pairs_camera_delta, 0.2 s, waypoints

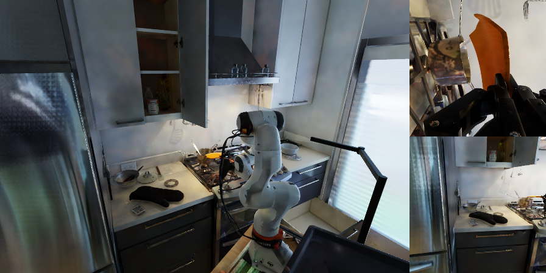R 124 159 1494, -51 -27 82, 17 -96 -22, 7. Camera 870, 0 -94 -33

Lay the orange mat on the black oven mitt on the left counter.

position x=-79 y=+12 z=-44 rotation rx=-2.1 ry=-7.2 rz=-5.1 grip=-7
